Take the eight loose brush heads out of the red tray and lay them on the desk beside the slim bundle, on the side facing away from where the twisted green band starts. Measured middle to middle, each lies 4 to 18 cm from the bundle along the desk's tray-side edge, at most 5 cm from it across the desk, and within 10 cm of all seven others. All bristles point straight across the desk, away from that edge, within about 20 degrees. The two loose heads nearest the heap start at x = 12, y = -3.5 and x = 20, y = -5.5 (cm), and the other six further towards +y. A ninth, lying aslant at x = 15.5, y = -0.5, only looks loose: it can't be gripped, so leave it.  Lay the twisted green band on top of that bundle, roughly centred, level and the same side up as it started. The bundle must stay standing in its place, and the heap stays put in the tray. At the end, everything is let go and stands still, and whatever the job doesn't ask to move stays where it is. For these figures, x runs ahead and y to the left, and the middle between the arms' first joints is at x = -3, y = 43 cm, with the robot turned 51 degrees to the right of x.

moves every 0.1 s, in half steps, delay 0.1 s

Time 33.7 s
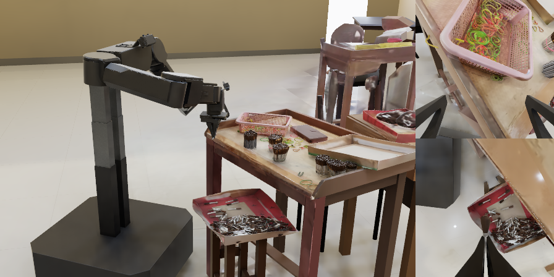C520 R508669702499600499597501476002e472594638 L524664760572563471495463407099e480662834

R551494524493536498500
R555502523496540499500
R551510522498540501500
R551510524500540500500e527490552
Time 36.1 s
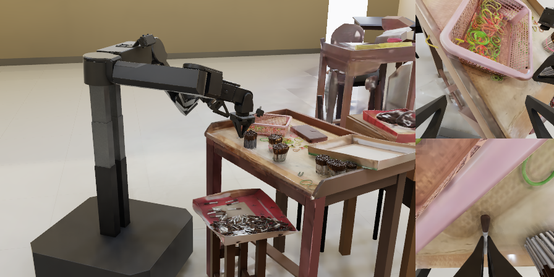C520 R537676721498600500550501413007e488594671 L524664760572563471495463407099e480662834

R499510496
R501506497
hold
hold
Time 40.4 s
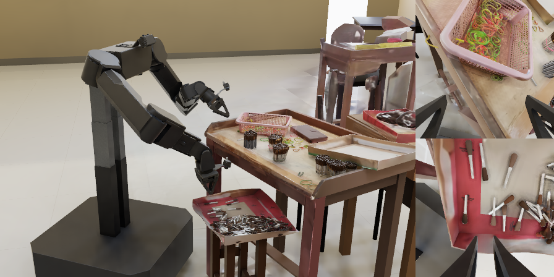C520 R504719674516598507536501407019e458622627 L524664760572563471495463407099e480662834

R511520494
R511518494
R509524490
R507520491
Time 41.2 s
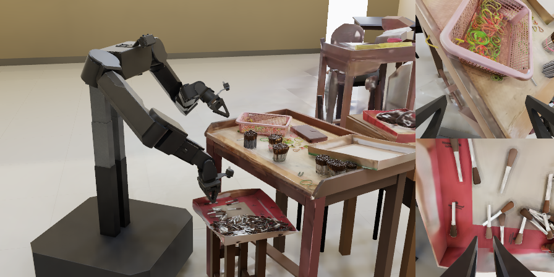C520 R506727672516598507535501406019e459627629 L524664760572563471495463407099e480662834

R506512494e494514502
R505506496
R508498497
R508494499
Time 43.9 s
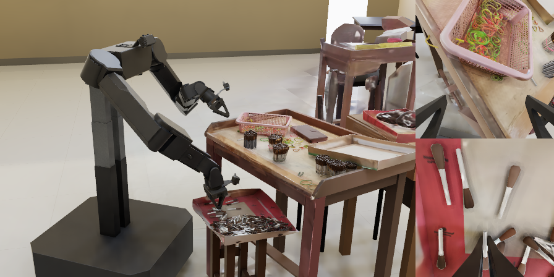C520 R513734673518598506536500407004e462633636 L524664760572563471495463407099e480662834

R495506504
R494506502
R494506502
R494506502501500502505
R492486501
R489468500
R473448495500482500500
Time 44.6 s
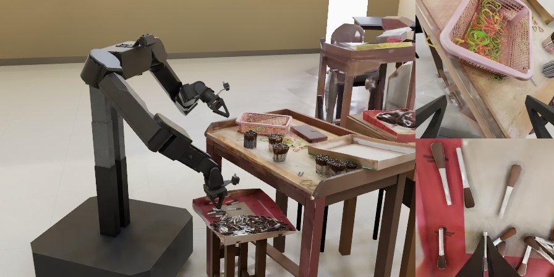C520 R512734674517598507536500407002e461632635 L524664760572563471495463407099e480662834

R465434479499466498500
R483448464497478497500e472458453
R497474474e480484475
R502490495
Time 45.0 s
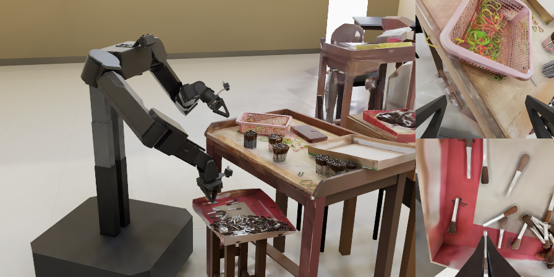C520 R506727672515599508549500413002e458627629 L524664760572563471495463407099e480662834

R499494498
R501492497
R501492497
R502492499
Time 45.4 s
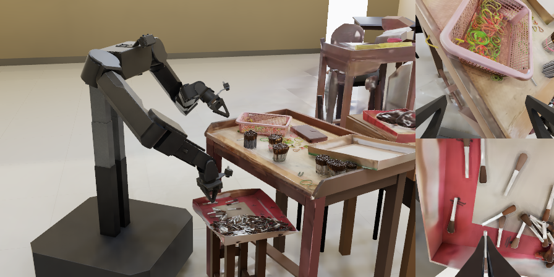C520 R506726672515598509549500413002e458627629 L524664760572563471495463407099e480662834

R503494497
R504494494
R502496495
R502496495
R502496495
R504498494
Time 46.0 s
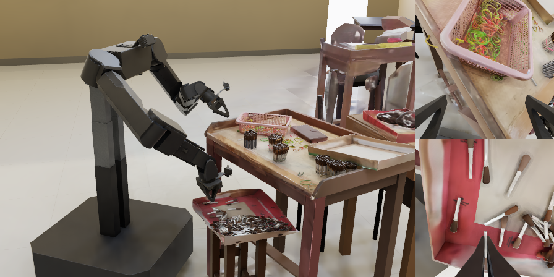C520 R506726673515598509549501413002e458627628 L524664760572563471495463407099e480662834

R503498497
R504498499
R504498499
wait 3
R496484501500484500500
R492466503500468500500
R491456503500462500500
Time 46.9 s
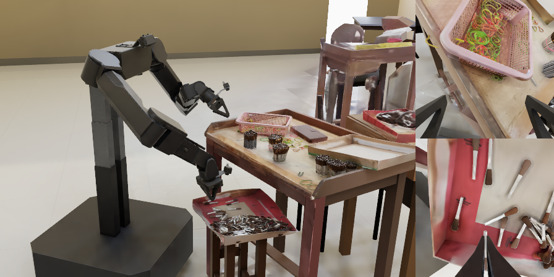C520 R506724673515598511556501417002e458625628 L524664760572563471495463407099e480662834

R488458509500462500500
R483464517499460503500
R483464519499460503500e499478492
R488462519500460500500e497482492
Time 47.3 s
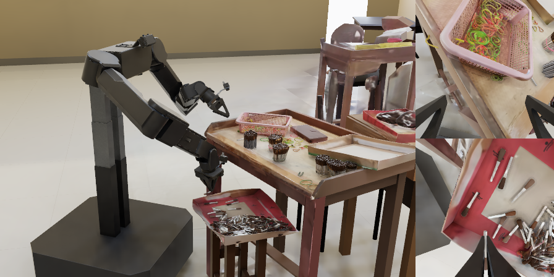C520 R505715675511598514577500437002e459617626 L524664760572563471495463407099e480662834

R489460523504464501500
R493458522500462500500
R497458520499460498500
R491464527500458500500
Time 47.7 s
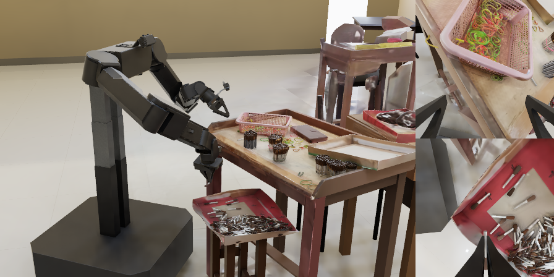C520 R504706678507598517591500460002e459611625 L524664760572563471495463407099e480662834

R488466532501458502500e514482510
R493462539501458502500e517484513
R497460539502460499500
R498458537501458497500
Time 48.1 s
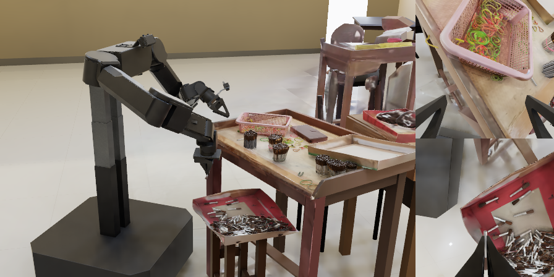C520 R501699681501598517599501487002e461606626 L524664760572563471495463407099e480662834

R499456539502458499500
R497460537502458499500
R497460537502458499500
R494458536503458501500
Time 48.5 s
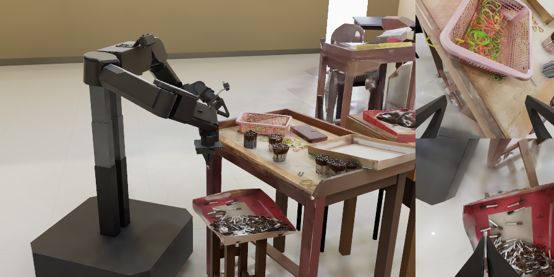C520 R501691686497598517599500516002e465600629 L524664760572563471495463407099e480662834

R496458536500458500500
R498458537502458499500
R497460539502458499500e519490523
R500460540502460499500e519494523
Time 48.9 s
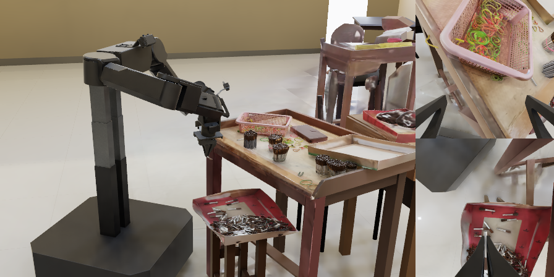C520 R500683690492598515590501544002e469595633 L524664760572563471495463407099e480662834

R499462545504458501500
R504462545503456501500
R508462546502458499500
R511464549502460499500e530480542
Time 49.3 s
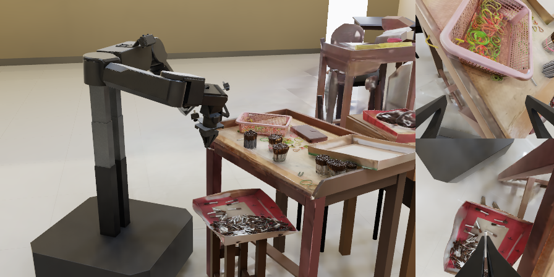C520 R501676695487598512573501568002e472593638 L524664760572563471495463407099e480662834

R511468549504458501500e530468548
R514472544500456500500
R511480543499458503500
R513490540497456503500
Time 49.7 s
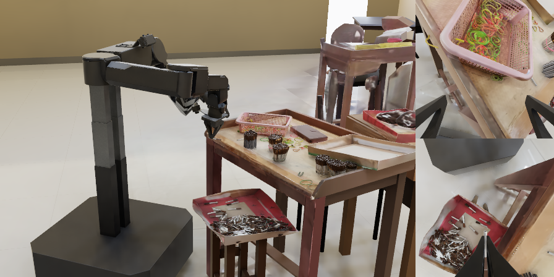C520 R505669702485598511552499586002e477587646 L524664760572563471495463407099e480662834

R519490534496456501500e526426584
R525494527494458502500e523440581
R533500520492460501500
R534508524496464501500
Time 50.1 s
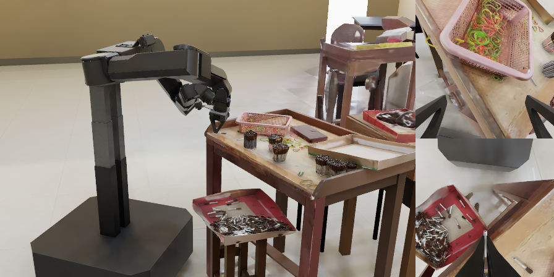C520 R510666709482598506522499597002e481575659 L524664760572563471495463407099e480662834

R536508523496462499500
R539508520496462499500
R542508521496464499500e515520535
R542510521496464499500e516532526
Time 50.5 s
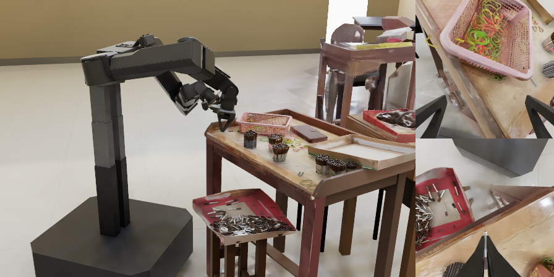C520 R518666713483598498493501600002e484573670 L524664760572563471495463407099e480662834

R533520533504466505500
R531524533501462504500
R536522529498462501500
R536528523498470501500e515550524
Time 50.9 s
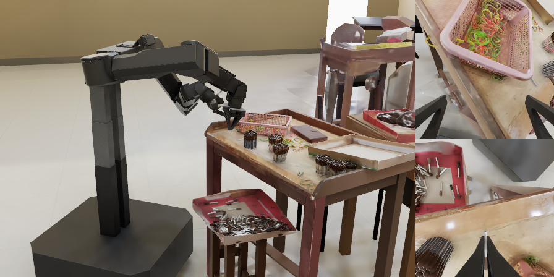C520 R526666718484599494464500593002e486577675 L524664760572563471495463407099e480662834

R528532519499476503500e514558516
R514532527506486506500
R511526519501494502500
R509524518
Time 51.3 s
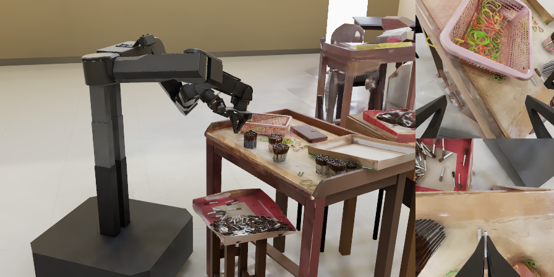C520 R531670720485598491451500587002e488583678 L524664760572563471495463407099e480662834

R501530515
R498530513e506540504
R497526510e504536501
R492526518504500505500
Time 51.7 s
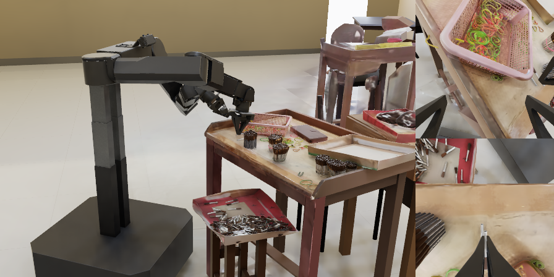C520 R533673721486599490449502586002e489586679 L524664760572563471495463407099e480662834

R494524506
R496522506
R493522509
R491518510
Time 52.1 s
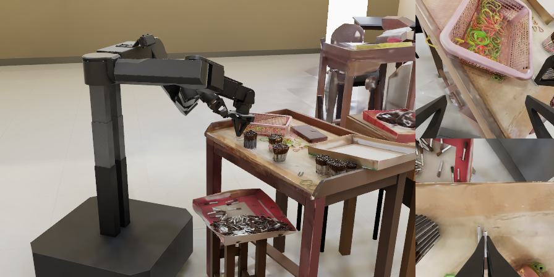C520 R533675721485598491450501587002e489589679 L524664760572563471495463407099e480662834

R493514509499498503514
R493514509499498503509
R493514509499498503506
R491514510
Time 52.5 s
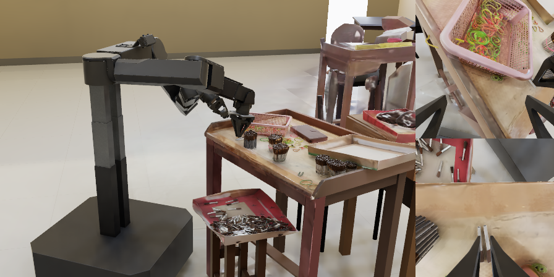C520 R533675721485598491450501587012e489590679 L524664760572563471495463407099e480662834

R493512509
R497506503
hold
hold
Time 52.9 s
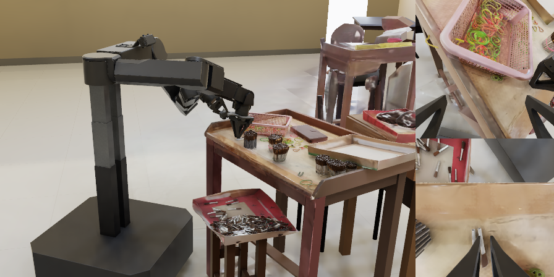C520 R533677723484598490450500586012e490590680 L524664760572563471495463407099e480662834

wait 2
R496480495
R492458490502502499500
R476452470503506497500
R467452446504512494500
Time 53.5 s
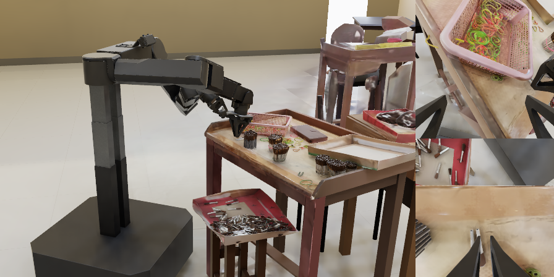C520 R531674722485598490450501586012e489589679 L524664760572563471495463407099e480662834

R469470450504508499500
R463480456504504499514
R457482458503506497514
R449480448504506499509
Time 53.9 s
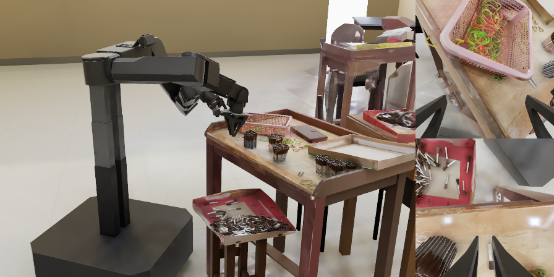C520 R525671713487599492456502590020e486584667 L524664760572563471495463407099e480662834

R456484433503510497500
R453490436503510497500
R448494440504508499500
R453508436504508499500
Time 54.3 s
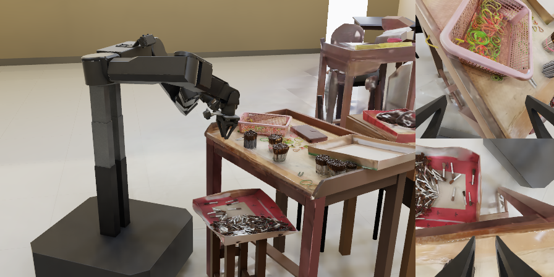C520 R517670702489599494462501592025e480582654 L524664760572563471495463407099e480662834

R461518435503508497500e461520429
R466526436501510497500e462530431
R470546452504510501500
R483556459504508499500
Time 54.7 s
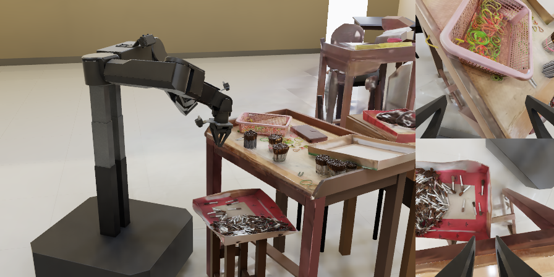C520 R512675689491600496468501595025e474585642 L524664760572563471495463407099e480662834

R492558460502510499500
R502564459502512499500
R513568459501514497500e487566477
R515570465501514496500e489570483
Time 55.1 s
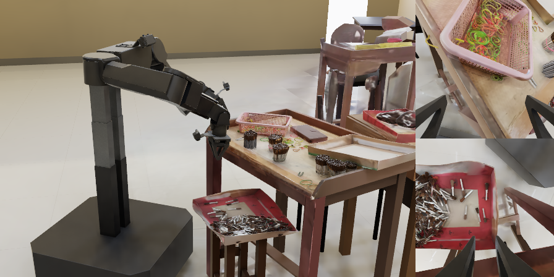C520 R511687684493600497471501596025e472594638 L524664760572563471495463407099e480662834

R513572472504516499500
R521564471501514496500
R528562471500514494500
R523566477501512496500
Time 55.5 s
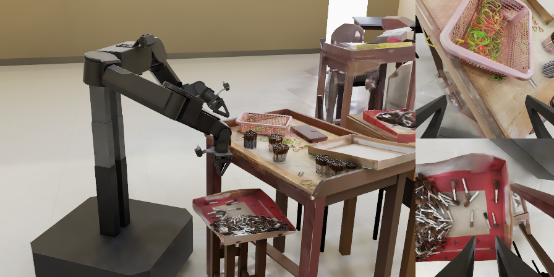C520 R514701678495600498479501598025e472606638 L524664760572563471495463407099e480662834

R524568483501512497500
R523560487501510497500e498558511
R526554484501510496500e495554510
R521548488503512497500
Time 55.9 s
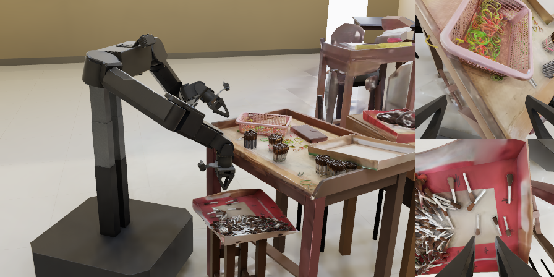C520 R517714675497600499485501599025e472616640 L524664760572563471495463407099e480662834

R521542488501510496500
R518518496501506497500
R514514497
R516516496
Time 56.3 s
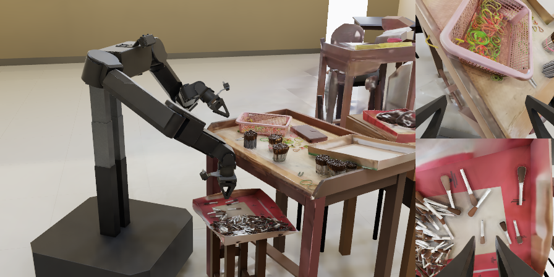C520 R520722673498600499489501599025e472623642 L524664760572563471495463407099e480662834

R512520498
R510518498
R510512498
R512510498
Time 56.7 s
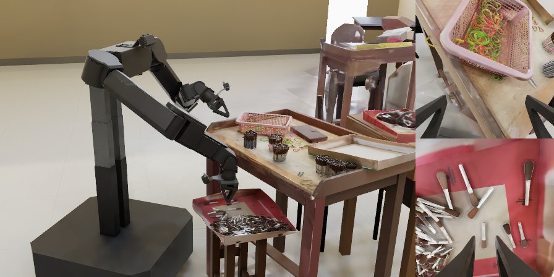C520 R521726672498600499489500599025e472625645 L524664760572563471495463407099e480662834

R510510498
R509512501
R509510501
R507504502
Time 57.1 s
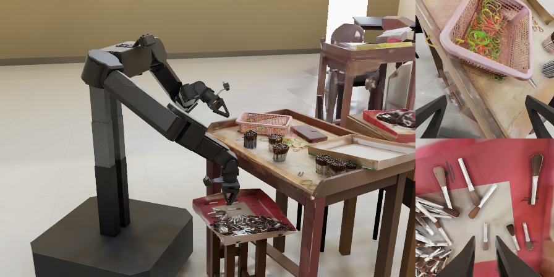C520 R522728672498600499489501599025e473627646 L524664760572563471495463407099e480662834

R504500501
R504498501
R503498501
R503498501
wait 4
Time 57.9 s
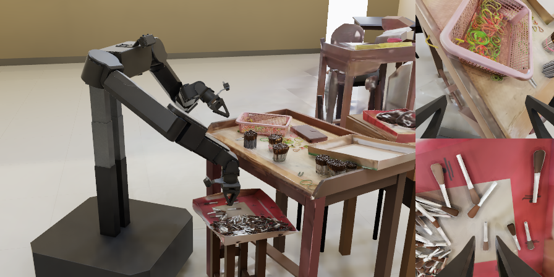C520 R523728672499600500490500599025e473628647 L524664760572563471495463407099e480662834

R501512502
R503526501500498500500
R502532499
R502528499
R502518495
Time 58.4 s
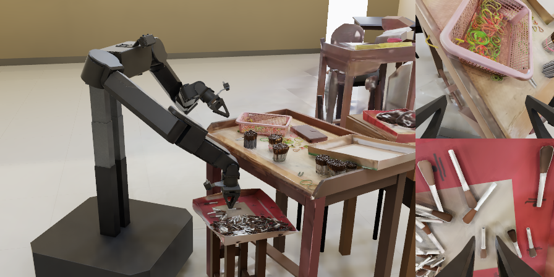C520 R523733673499600500489499599025e473630649 L524664760572563471495463407099e480662834

R502514493
R501512496
R499510498
R498506501498500501495
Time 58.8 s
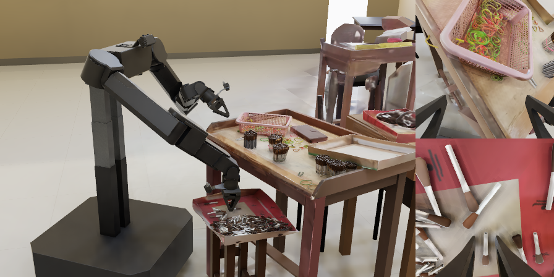C520 R524735672499600500489500599025e473632651 L524664760572563471495463407099e480662834

R498506501500500500495
R498506501500498500490
R497506503500498500490
R495506504500500500491
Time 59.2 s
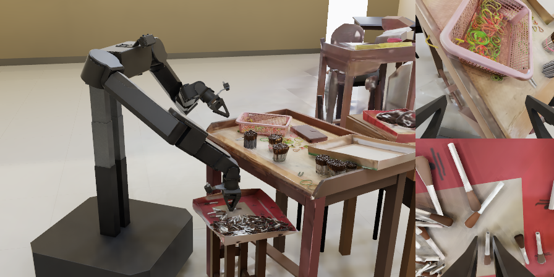C520 R524735672500600500489500599015e473632651 L524664760572563471495463407099e480662834

R493506505499500503494
R493506505501498502495
R495506504
R494506500
